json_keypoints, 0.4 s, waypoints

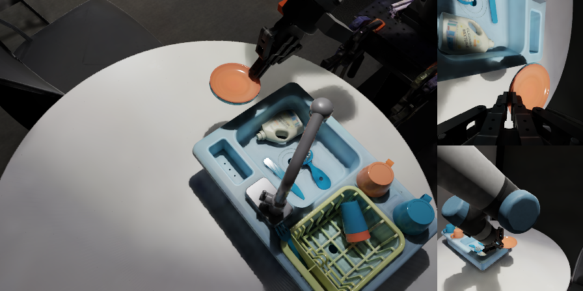R 553 -121 163, 68 -10 -72, 72 -10 69, 5. Camera 925 178 753, -30 -34 -89, -75 67 0
{"arm": {"points": [471.3, -109.4, 249.8, 544.4, -119.7, 154.4, 562.1, -122.3, 171.5]}}

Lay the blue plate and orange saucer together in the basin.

{"arm": {"points": [495.1, 48.2, 251.3, 551.2, 42.7, 144.9, 567.9, 41.1, 155.7]}}
